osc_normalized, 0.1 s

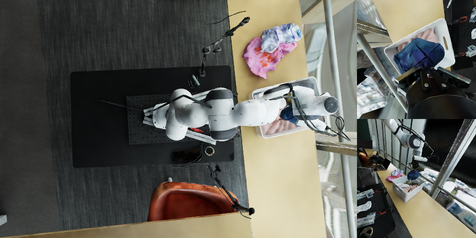R 639 35 316, -1 0 -100, -98 22 1, 10. Camera -11 -52 2008, 1 2 -100, 100 1 1

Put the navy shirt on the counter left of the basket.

[-0.012, 0.104, 0.001, 0.000, -0.004, -0.033, 0.99]
